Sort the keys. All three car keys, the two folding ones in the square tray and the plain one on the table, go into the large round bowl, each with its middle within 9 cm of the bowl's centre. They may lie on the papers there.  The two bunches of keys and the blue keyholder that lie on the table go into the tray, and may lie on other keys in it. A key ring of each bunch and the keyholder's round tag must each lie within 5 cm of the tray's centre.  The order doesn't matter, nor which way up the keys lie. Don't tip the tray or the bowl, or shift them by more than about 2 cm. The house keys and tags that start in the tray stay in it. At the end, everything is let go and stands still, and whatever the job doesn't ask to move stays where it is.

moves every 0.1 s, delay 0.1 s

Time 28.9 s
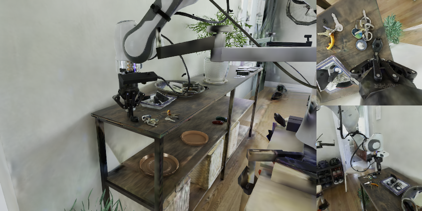C519 R472579451501600500413501451008e562444419

R501461498
R502450497
R503443497
R504454496
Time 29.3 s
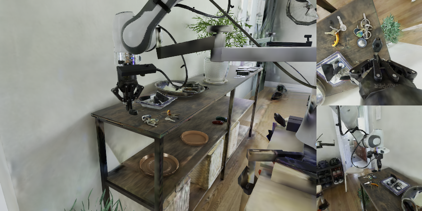C519 R471570452501600500413501451008e564441418

R504469495
R505485495
R505495494
R506499494
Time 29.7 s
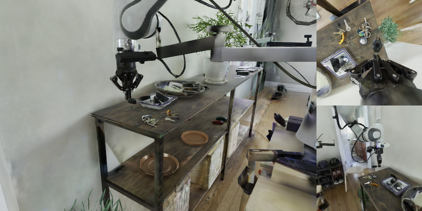C519 R471561452501600500413501451008e568437417

R505498495
R504497495
R502496497
R501495498
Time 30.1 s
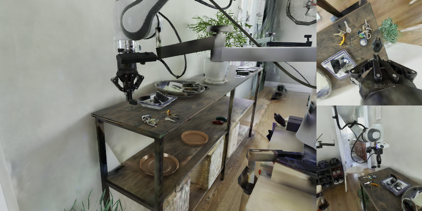C519 R472562451502600499413501451008e568437417

R501496499
R500498499
hold
R498502500
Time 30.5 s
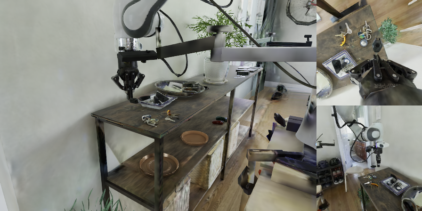C519 R472560450501600499413501451008e569435416

R498502501
R498502501
R498501501
R498501501
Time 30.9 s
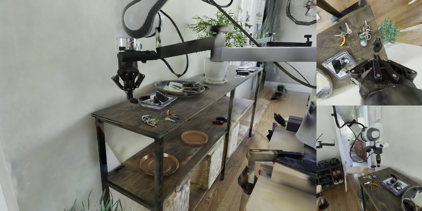C519 R472561450501600499413500451008e569435416

R499501501
R499501501
R499501501
R499501501
R499501501
R499501501
R499501501
R499501501
R505501514
R511501526501499500493
R517501538500498500493
R521500544500497501493
R523500546
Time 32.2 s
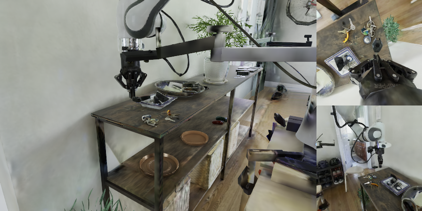C519 R475561457501600500413501450008e570435418

R518500532
R518499530499498500493
R518499529
R521498535499497500493
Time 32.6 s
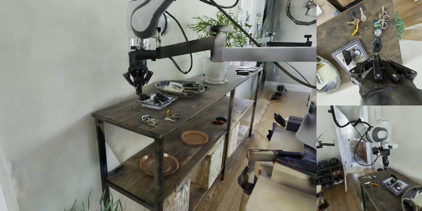C519 R480561470500600500414500448008e572435422

R517498528
R518498531499497500493
R518497533
R519497537499497500493
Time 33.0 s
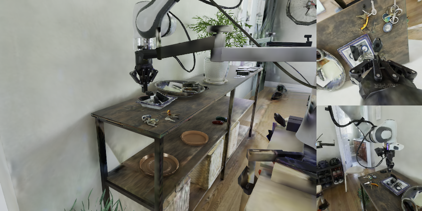C519 R486561479500600500416500446008e573435425

R514497530
R515497532
R515498534499498500493
R517499539499497499493
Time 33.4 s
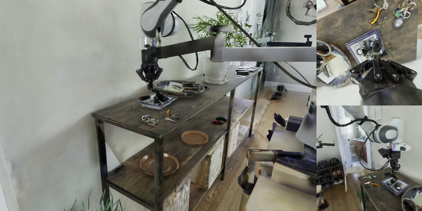C519 R492560489500600501417500444008e575435428

R513500531
R514500533
R515500534498498499493
R517499539498497499493
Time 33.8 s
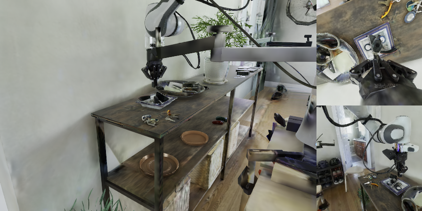C519 R496560500499600502418500443008e577436432

R514499531498498499493
R515499533498498499493
R516500535498497499493
R517500539498497499493
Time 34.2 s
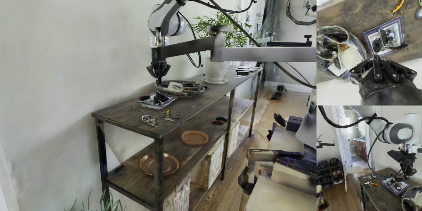C519 R502560510499600502420500441008e578438436

R514500532498498499493
R515500534498498499493
R515501535498498499493
R517501540498497499493
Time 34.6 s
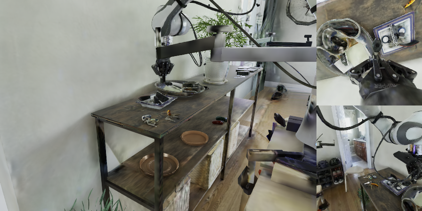C519 R507559520499600502421500439008e579440440

R513501532498498499493
R513508532497498499493
R511514529497498499493
R510518528498499499493
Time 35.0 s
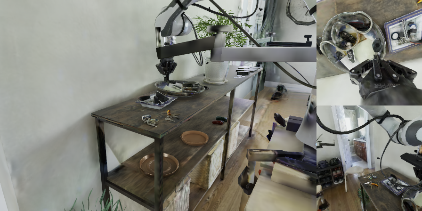C519 R512560530499600502423500437008e580444444

R507515522
R504517515
R501516510
R500516508
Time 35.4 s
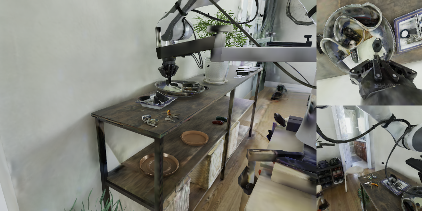C519 R514565535500600501423501436008e579448448

R500514508
R501513509499500500493
R500508508
R500508508
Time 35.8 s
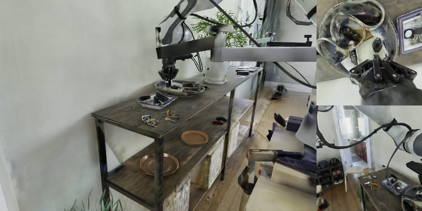C519 R515569536501600500423501436008e578451449

R499508507
R499509506
R499510506
R500509506
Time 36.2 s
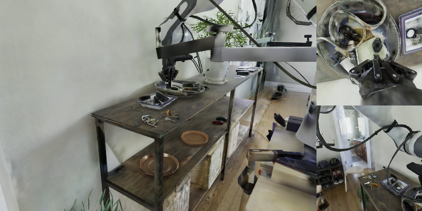C519 R515571536501600500423501436008e578452450

R500508505
R500508505
R500507505
R500507505
R500507505
R500507505
R500507503
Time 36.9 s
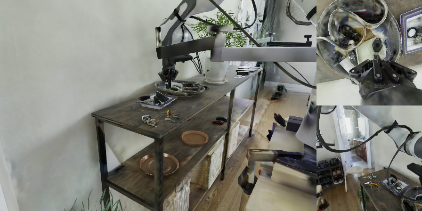C519 R515571537501600500423501436008e578453450

R500506502499500500514
R500505501499500500510
R500505501499500500510
R500504501
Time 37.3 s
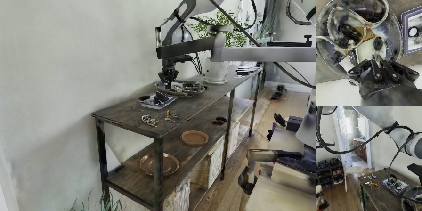C519 R515572538500600500423500436018e578454451

R500503500
R500503500
R500503500
R500503500
R500502500
R500502500
R500502500
R500502499
R500502499
R500502499
R500502499
R500502499
R500502499
R500502499
R500489498
R500475496
R499462479498498502500
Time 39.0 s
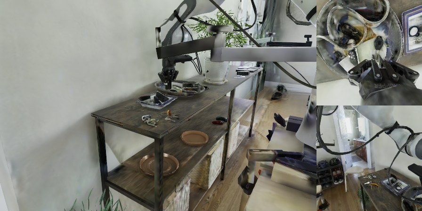C519 R514572538500600500423500436018e578454451

R499452460496497503500
R500454447491495508533
R504460440486493512533
R509470442483491514529
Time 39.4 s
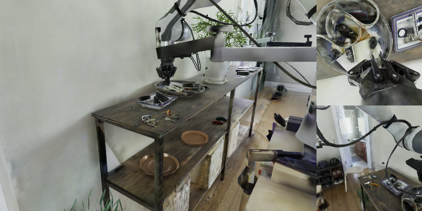C519 R510565532494600497425493434026e580449449

R513479448482490515520
R513484452482489515509
R510486453482489514500
R507487449482489514500
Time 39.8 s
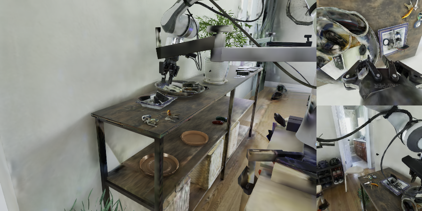C519 R511562521479595479435470430051e587443449

R504487447482489513500
R503487456487491509500
R504488459490494506500
R503489462493495504500
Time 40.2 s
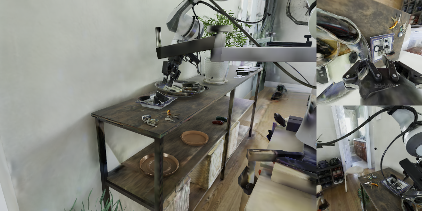C519 R511561510469587462446451431050e592443452

R504489463494496502500
R505489465496497501500
R507487469497497500500
R508486472497498500500
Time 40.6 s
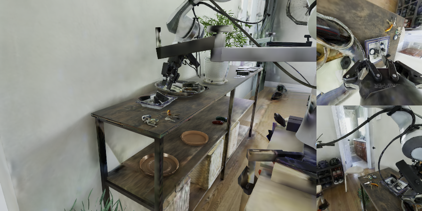C519 R509563504467584457450446432050e593442452

R509486475498498500500
R509486476498498500500
R509487476498498500500
R509487477
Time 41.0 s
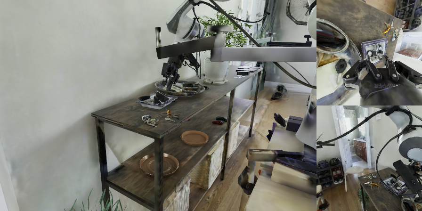C519 R509562500466583455452444433050e593441451

R509487480
R509487483
R509487486
R509487487
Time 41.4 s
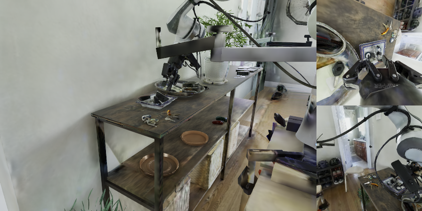C519 R509562498466582454453443433050e593440450

R508488489
R506490491
R504494494
R502498497
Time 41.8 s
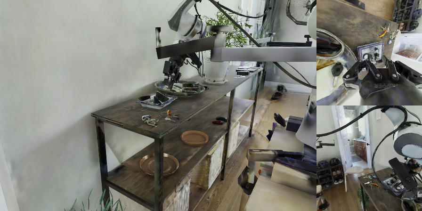C519 R511559495467582454453443433050e594437448

hold
R499503501
R498503502
R498502502
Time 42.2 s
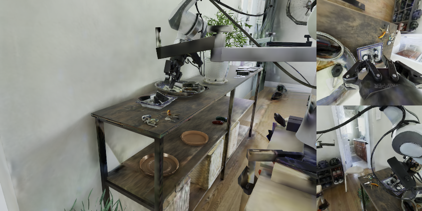C519 R512559494467582454452443433050e595436447

R498502502
R498502502
R498502502
R498502502
R497502502
R497501503
R497500503
R498500502
hold
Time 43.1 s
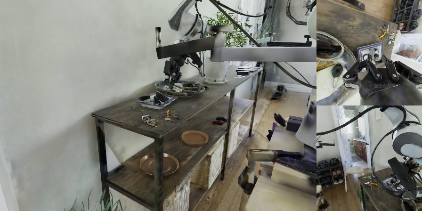C519 R511559495467582454453443433050e595437448

hold
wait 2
R497508495
R493516490
R491523487
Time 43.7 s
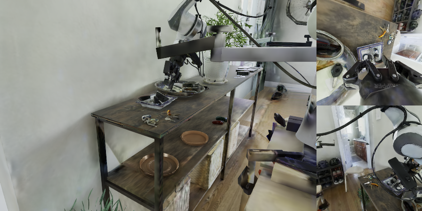C519 R511560494467582453453443433050e594438448

R489527486
R489527488
R491524490
R494519492
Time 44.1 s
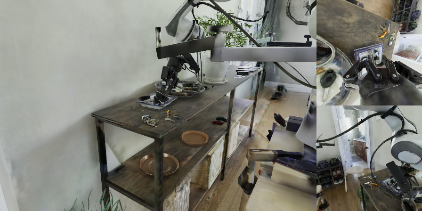C519 R508566490468581451453442434050e592440450

R496514495
R498509497
R499505499
R500503500
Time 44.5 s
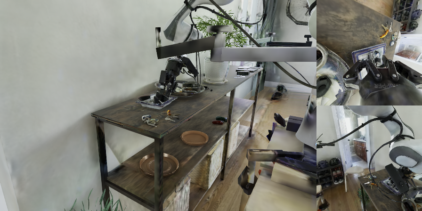C519 R506570488468581451453441434050e591442451

R501503500
R501503500
R501503500
R501502499
R502501498
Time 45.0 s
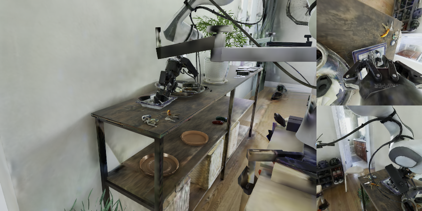C519 R506570489467582452452442434050e591442451

R502499498501499501460
R502498499500499501460
R502497499500500500460
R502497500500500500465
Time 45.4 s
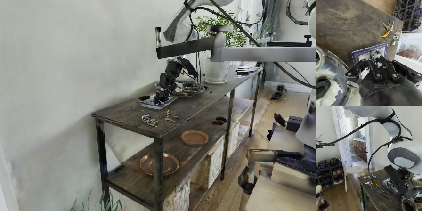C519 R506571488467582453453443433031e590442450

R502497500500500500475
R502498500500500500486
R502499501500500500488
R501499501500500500488
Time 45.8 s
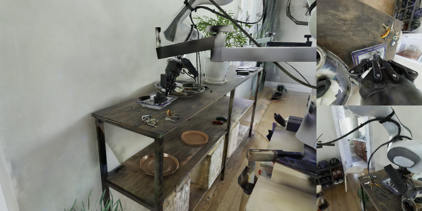C519 R506570488467582453453443433013e591442450

R501500501500500500488
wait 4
R500497500
R500494500
R502485502
R504476504
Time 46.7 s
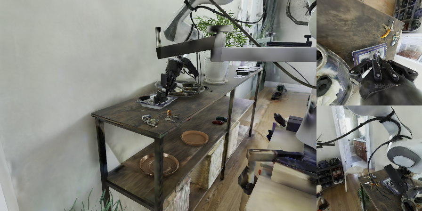C519 R507570489467582454453443433013e591441450

R508461508
R511450510
R510459508
R507473504
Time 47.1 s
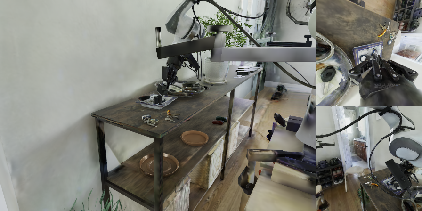C519 R508561492466582454454443432013e593437447

R504488500498501498490
R502499496497501497490
R501503496497501497490
R501503498498501498490
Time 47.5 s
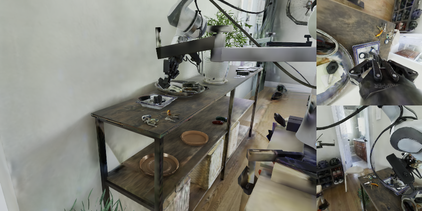C519 R509555492466582454454443432013e595435445

R500502501
R499502502
R499502502
R499501502
